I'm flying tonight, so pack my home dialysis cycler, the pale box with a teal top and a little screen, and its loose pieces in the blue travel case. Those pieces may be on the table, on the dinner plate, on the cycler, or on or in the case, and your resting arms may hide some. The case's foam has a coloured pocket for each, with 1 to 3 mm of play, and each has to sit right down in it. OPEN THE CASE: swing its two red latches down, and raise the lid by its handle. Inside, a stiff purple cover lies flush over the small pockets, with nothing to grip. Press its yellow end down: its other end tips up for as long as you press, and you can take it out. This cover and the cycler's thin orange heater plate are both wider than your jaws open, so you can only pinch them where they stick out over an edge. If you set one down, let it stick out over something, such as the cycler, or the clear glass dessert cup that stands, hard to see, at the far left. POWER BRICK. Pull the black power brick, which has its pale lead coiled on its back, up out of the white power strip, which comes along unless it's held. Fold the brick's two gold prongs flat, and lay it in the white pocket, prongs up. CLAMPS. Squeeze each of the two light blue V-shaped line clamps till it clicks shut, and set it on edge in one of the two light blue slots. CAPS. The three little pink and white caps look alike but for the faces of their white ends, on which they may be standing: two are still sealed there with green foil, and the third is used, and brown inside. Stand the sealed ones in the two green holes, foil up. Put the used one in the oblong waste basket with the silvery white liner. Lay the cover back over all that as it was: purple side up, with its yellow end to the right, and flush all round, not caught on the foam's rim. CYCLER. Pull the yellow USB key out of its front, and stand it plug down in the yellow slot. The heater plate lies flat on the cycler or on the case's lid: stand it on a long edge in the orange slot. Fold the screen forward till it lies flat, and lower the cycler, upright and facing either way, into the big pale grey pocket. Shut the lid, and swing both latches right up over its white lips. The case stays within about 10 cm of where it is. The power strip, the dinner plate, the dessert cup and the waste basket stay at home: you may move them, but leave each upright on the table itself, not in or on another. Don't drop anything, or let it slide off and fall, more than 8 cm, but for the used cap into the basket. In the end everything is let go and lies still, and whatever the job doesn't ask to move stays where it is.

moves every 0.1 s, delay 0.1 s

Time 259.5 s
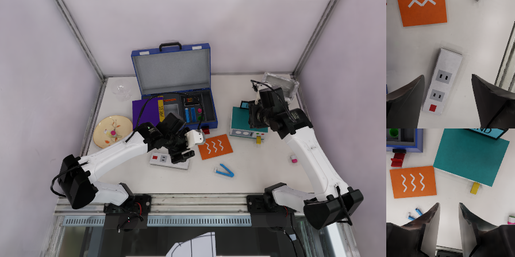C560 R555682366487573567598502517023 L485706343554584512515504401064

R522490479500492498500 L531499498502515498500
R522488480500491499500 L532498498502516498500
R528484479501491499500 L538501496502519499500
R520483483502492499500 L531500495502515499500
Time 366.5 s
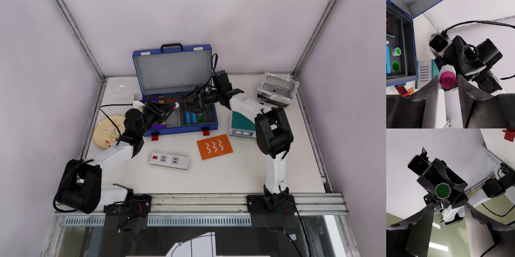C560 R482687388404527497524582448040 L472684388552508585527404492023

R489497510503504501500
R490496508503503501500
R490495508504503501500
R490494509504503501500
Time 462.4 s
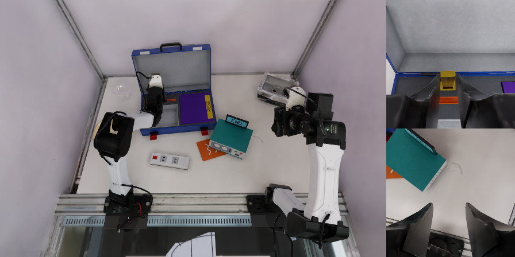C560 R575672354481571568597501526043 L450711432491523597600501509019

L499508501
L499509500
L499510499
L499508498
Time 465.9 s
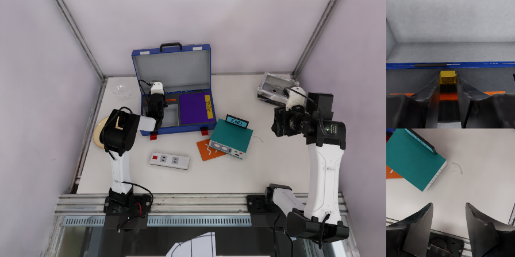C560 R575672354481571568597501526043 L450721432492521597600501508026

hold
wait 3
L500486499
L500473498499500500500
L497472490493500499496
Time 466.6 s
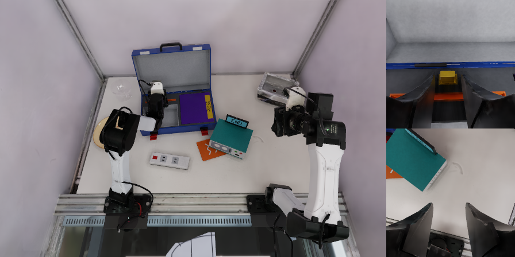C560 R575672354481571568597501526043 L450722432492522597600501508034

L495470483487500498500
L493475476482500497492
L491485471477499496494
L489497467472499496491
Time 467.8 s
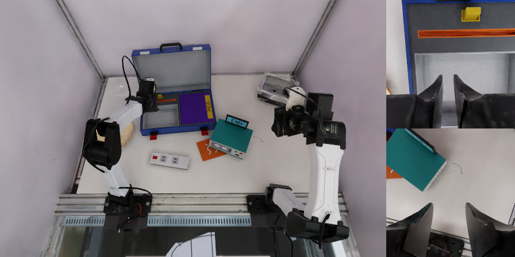C560 R575672354481571568597501526043 L442718410495576564600502506012

L493498463477498497500
L493500465478498497500
L494499468479498497500
L494501471481498498500
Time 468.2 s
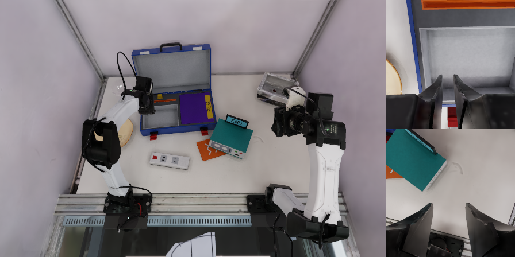C560 R575672354481571568597501526043 L440717402496587550600501506012

L494503472482498498500
L495502474484498498500
L496499480488498498500
L496498482489498499500
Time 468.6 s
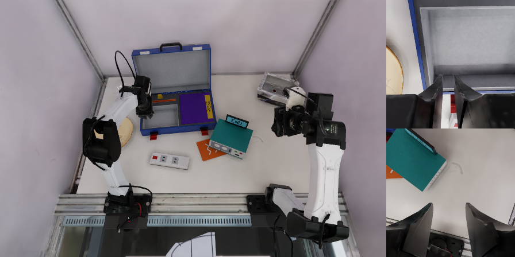C560 R575672354481571568597501526043 L438718397497592538600501506012

L497497483489498499500
L497497483488498499500
L496497483489498499500
L496497485491498499500
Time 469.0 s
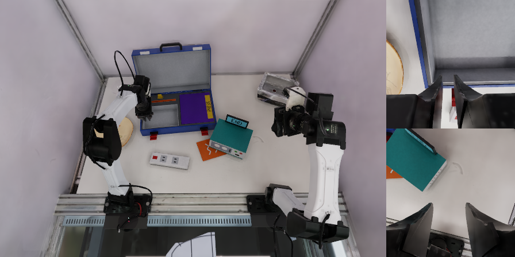C560 R575672354481571568597501526043 L438718395497595532600501506012

L497497487493498499500
L498496490494499499500
L499496492495499500500
L498496492496499500500
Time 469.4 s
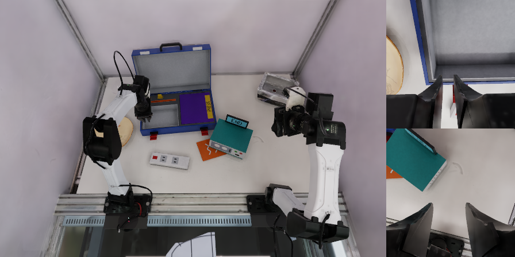C560 R575672354481571568597501526043 L437719393498596529600500506012

L498496493496498500500
L498496493496498500500
L499497494497499500500
L499499496
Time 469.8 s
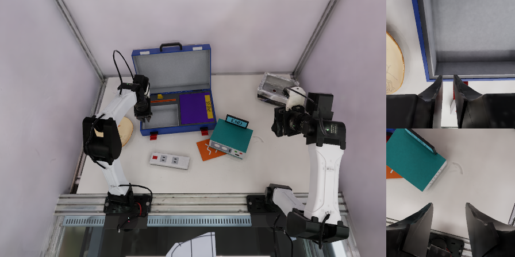C560 R575672354481571568597501526043 L437717392497596527600501507012

L500501496
L500501498
hold
hold
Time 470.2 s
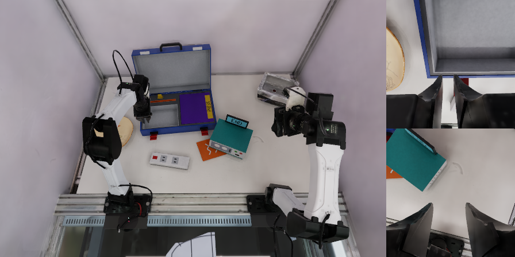C560 R575672354481571568597501526043 L437717391497597525600501507012

hold
L500512501
L500523501
L500531500
L499537499
L501529497
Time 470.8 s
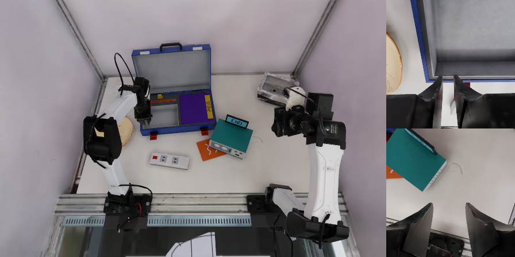C560 R575672354481571568597501526043 L437722390497597524600501507012

L502520497
L503511494503501499500
L502506488
L502502483
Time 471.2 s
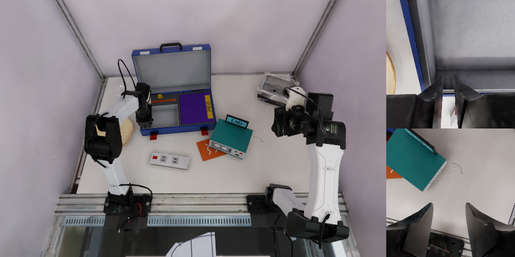C560 R575672354481571568597501526043 L437728390497597525600501508012

L501499478
L501499474
L501500471496501501500
L501501470495501501500
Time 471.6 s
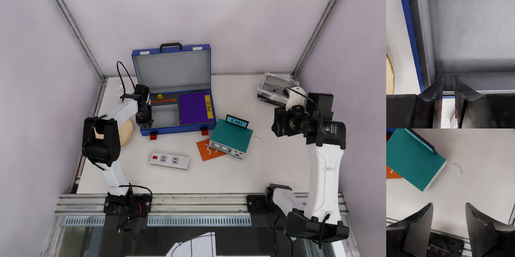C560 R575672354481571568597501526043 L437728390498595531600499508012

L500503468494501501500
L498504466493501501500
L498505463491501502500
L498505464490501502500
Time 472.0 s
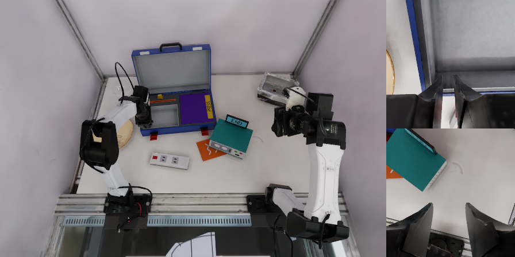C560 R575672354481571568597501526043 L437727390499594535600498508012

L498507465489501502500
L498508466489502502500
L499508466489502502500
L499508466489502502500
L499508466489502502500
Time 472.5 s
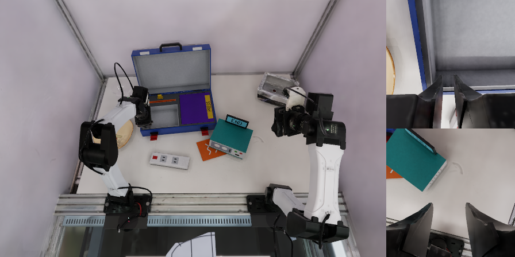C560 R575672354481571568597501526043 L437727389499593536600498509012

L498508467488502502500
L498509469488501502500
L498509471488501502500
L498509471488501502500
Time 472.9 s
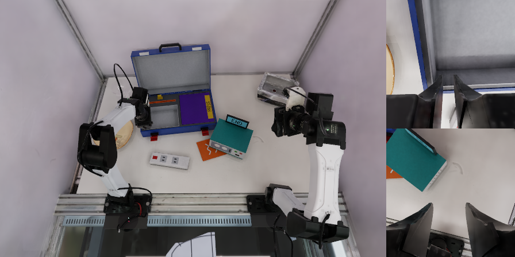C560 R575672354481571568597501526043 L437726388500593537600497508012

L497509473488501503500
L497510474488501503500
L497510474488502503500
L497510474488502503500
L497510474488502503500
L497510474488502502500
L497510474488502503500
L497510474488502503500
L497510474488502503500
L497510474488502502500
L497510474488502502500
L500500500500500500500
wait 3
L498489502
L497477505
L495472507504499501500
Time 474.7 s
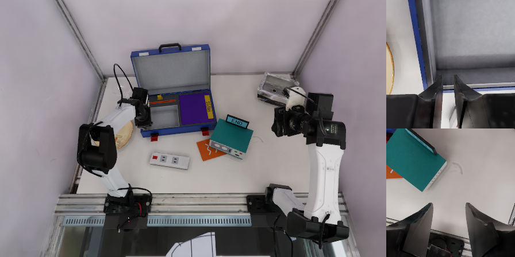C560 R575672354481571568597501526043 L437726387499593536600497509012

L493469511508499501500
L492474519519499502508
L490477530529499502508
L489481536536499504512
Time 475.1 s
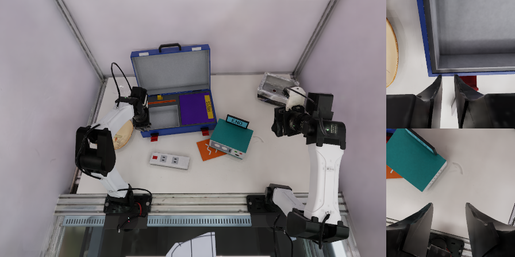C560 R575672354481571568597501526043 L436723382498595532600499509016

L487479546541499505507
L491475552537499504500
L491471556538499504506
L491468556538499503506
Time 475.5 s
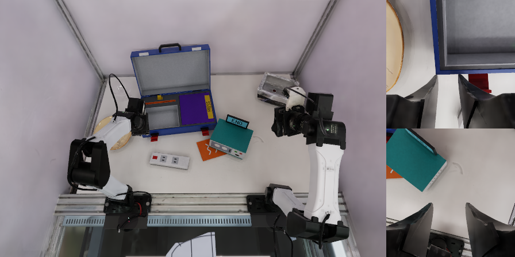C560 R575672354481571568597501526043 L433725379496589546600500508026

L490469554538498504505
L489466557540498504507
L488461559542497504506
L489458559539496503500
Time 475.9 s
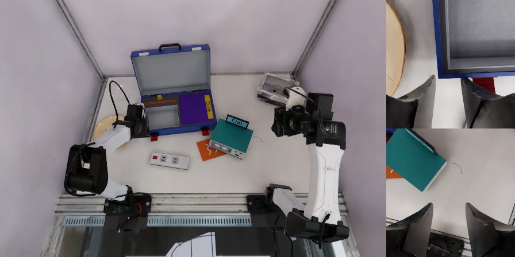C560 R575672354481571568597501526043 L432729379496583556600501506034

L491453559536496502500
L492450558532496501500
L492449557531495501500
L493450556530495501500
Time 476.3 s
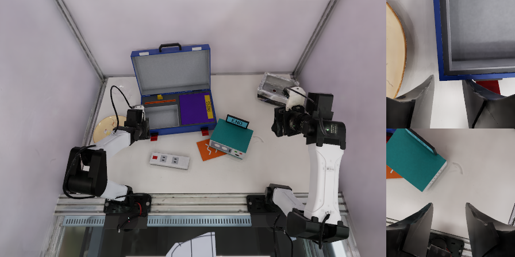C560 R575672354481571568597501526043 L431730380495579561600502505036

L493450556530495500500
L494451555530495500500
L494453553532496500500
L498456548530497499500
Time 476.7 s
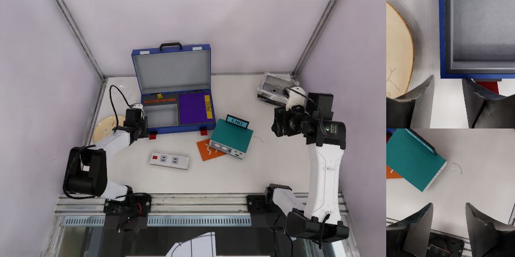C560 R575672354481571568597501526043 L430729382492576564600504507036

L502460543527499498500
L506466535522500496500
L509469531520501496500
L510471529519502495500
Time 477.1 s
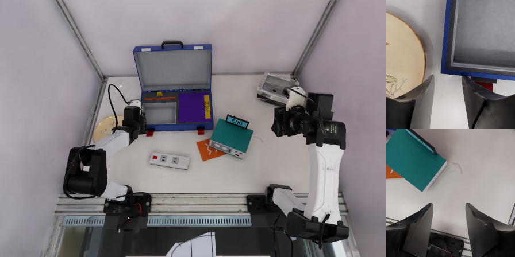C560 R575672354481571568597501526043 L427725387488569571599507511036

L510471528518502495500
L510472528518502495500
L510474526517502495500
L509477523515502495500
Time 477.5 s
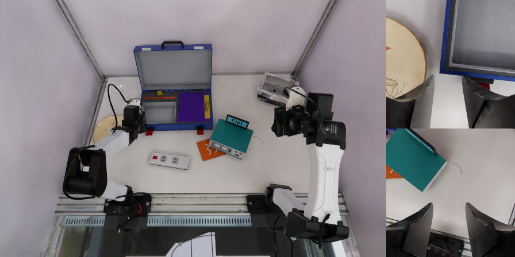C560 R575672354481571568597501526043 L427723390488565575599506511036

L508488514509502496500
L505500503
L503506497497501499500
L502510494495501500500
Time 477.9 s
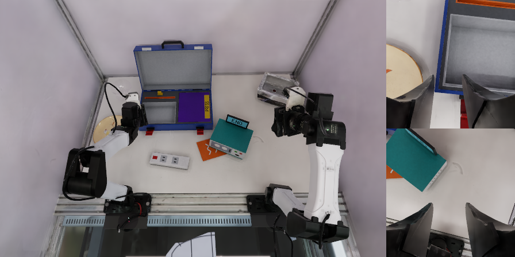C560 R575672354481571568597501526043 L429716396491553584599501511036

L500510493495500501500
L500510493495500501500
L499510493495500501500
L499509494496500501500
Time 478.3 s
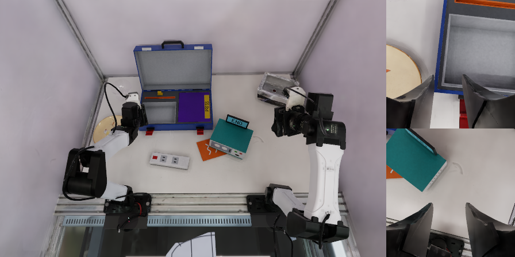C560 R575672354481571568597501526043 L429716396491554584599500510036

L499507496497500501500
L499506497
L499504498
L499504499
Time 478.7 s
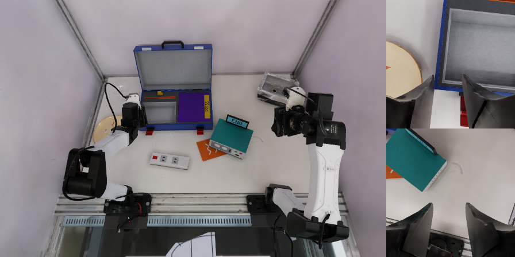C560 R575672354481571568597501526043 L429717395491556583599501510036

L500504499
L500503499
L500502499
hold
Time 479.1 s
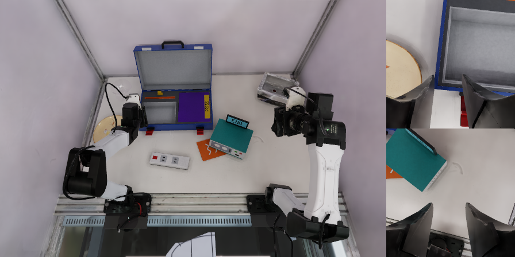C560 R575672354481571568597501526043 L429718395491556582599501510036

hold
hold
hold
hold
hold
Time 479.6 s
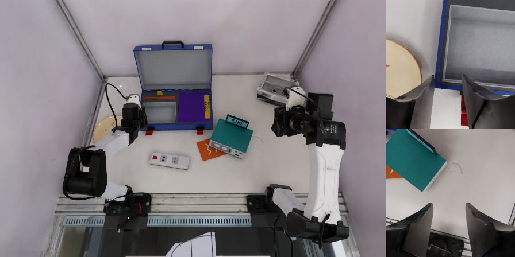C560 R575672354481571568597501526043 L429719394491557582599501510036

hold
L497497509500502500500
L494496517500505500500
L492493525500507500500
L490485532503508500500
L493479533505508500500
L495480529504509500500
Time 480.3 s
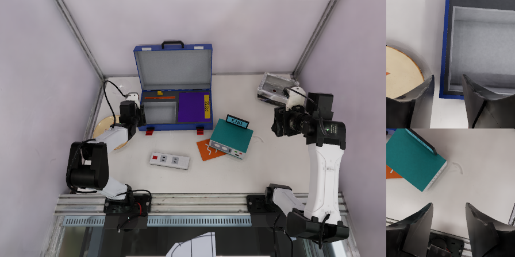C560 R575672354481571568597501526043 L426721398494560580600501507036

L498487522504507500500
L499492516503505500500
L500501510503503500500
L499505510504501500500
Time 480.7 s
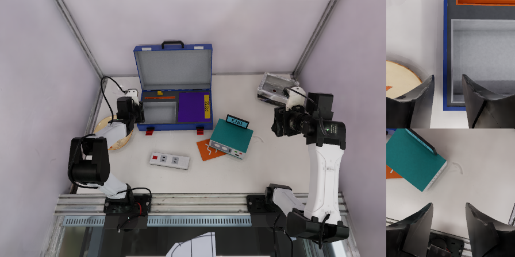C560 R575672354481571568597501526043 L425721402500560580600501500036

L498505510505501500500
L498508508504500500500
L498507507503500500500
L497505507504500500500
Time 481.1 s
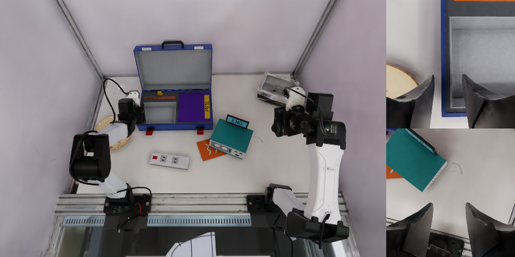C560 R575672354481571568597501526043 L426724403500559580600500499036

L497502507504500500500
L497502506504500500500
L497502506503500500500
L497503506503500500500
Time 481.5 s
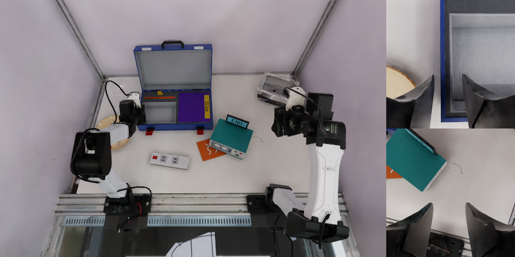C560 R575672354481571568597501526043 L426727404500559581600500499036

L497505505
L497502505
L497499505503500501500
L497496506503500500500
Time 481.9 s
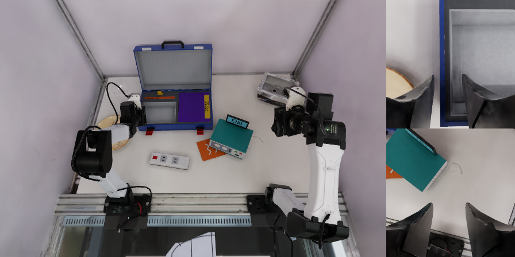C560 R575672354481571568597501526043 L426729404500559581600500499036

L497496506503500500500
L497496505
L497497505
L497497504
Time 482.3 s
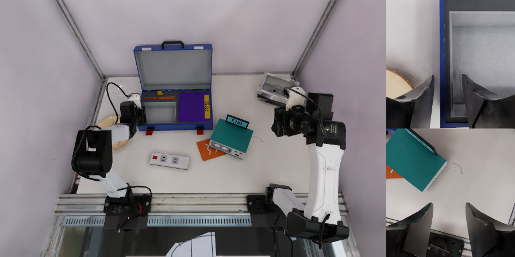C560 R575672354481571568597501526043 L426729404500558581600501499036

L498497503
L499498502
hold
hold
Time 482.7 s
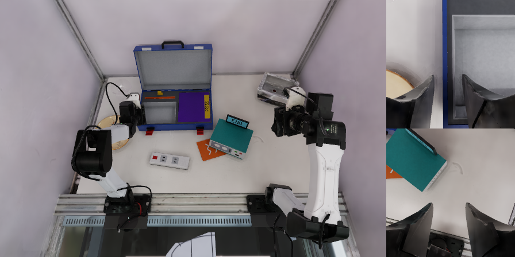C560 R575672354481571568597501526043 L425728405500557582600501499036

hold
hold
L500499500500500500465
L500499500500500500465
L500499500500500500478
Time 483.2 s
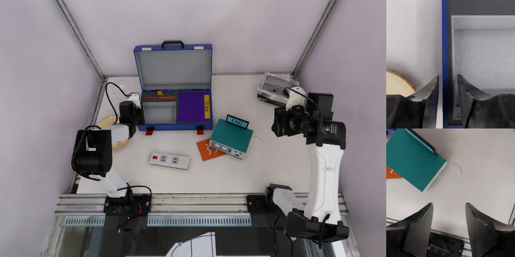C560 R575672354481571568597501526043 L425728405501557582600500499019

L499499500500499501486
L499499500500499501486
L499500500500499501486
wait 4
L503499496
L505499492500498500490
L505499488500497500490
L504499484500495500490
L504499481500495500490
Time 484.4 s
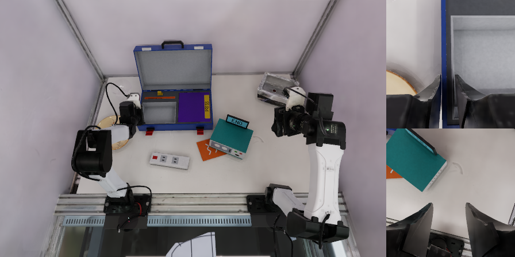C560 R575672354481571568597501526043 L426728404500556583600500499016

L504499480499494500490
L504498480499494500490
L503498480499494500490
L503498479499494500490
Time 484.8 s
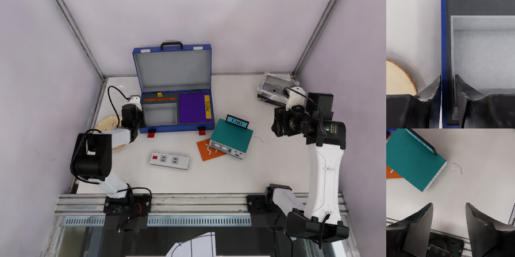C560 R575672354481571568597501526043 L427728401497556583600500503016

L502498479499494500490
L503498479499494500490
L503498480499494500490
L503498480499494500490
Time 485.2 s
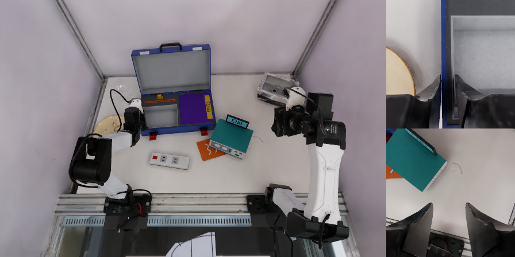C560 R575672354481571568597501526043 L429728397494556583600500508016

L503498481498494500490
L503498480498493500490
L504498480498493500490
L502498484499494501490
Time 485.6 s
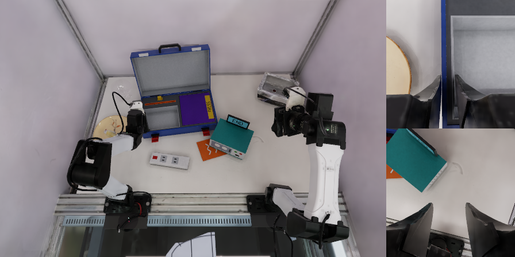C560 R575672354481571568597501526043 L430728393490556582599500512016

L501498485499494501490
L501498486499494501490
L501498485499494501490
L501497485499494501490
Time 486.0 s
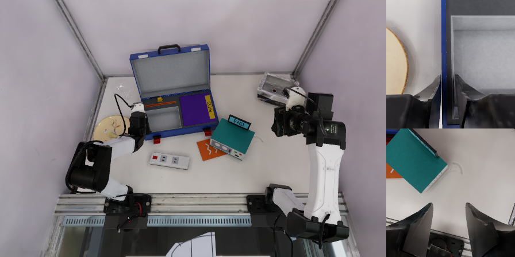C560 R575672354481571568597501526043 L432728391488556582599500515016

L500497485499494501490
L500497485499494501490
L499497488499495501490
L497497490499496501490
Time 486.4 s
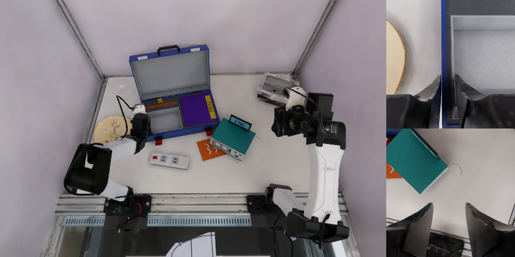C560 R575672354481571568597501526043 L434728388485557581598500518016

L496497492500497501490
L496497493500497501490
L496498492500497501490
L496497493500497501490
L495497493500497501490
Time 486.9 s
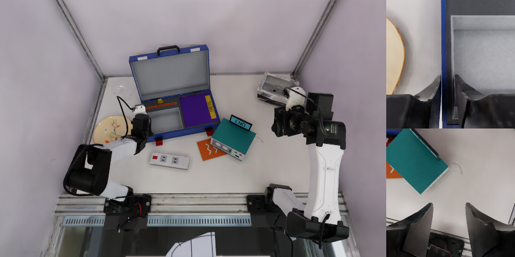C560 R575672354481571568597501526043 L434728387484557581598500519016

L495497496
L495498498
L497498501
L498498501
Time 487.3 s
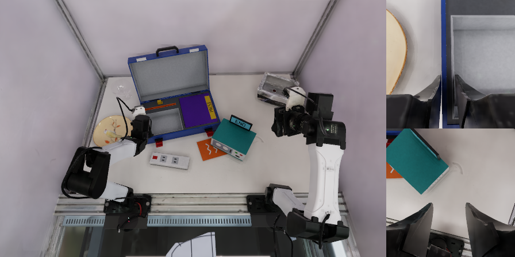C560 R575672354481571568597501526043 L434728385484557580598500520016

L498498501
L498498502
L498498501
L499498501
L499498501
L498498501
L498498501
L499498501
L499498501
L499498501500500501522
L499499501500499501522
L499499501500500501520
L505505501498502498500
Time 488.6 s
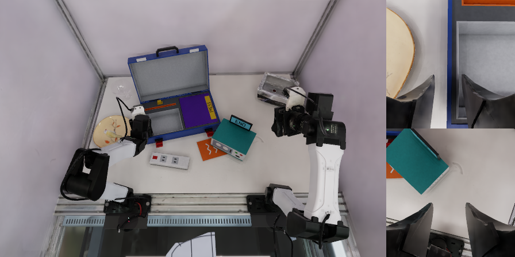C560 R575672354481571568597501526043 L432726386479554581597503523036

L509510500497504496500
L509509500497504496500
L509509500497504496500
R491508509501493501500 L507501501498503497500
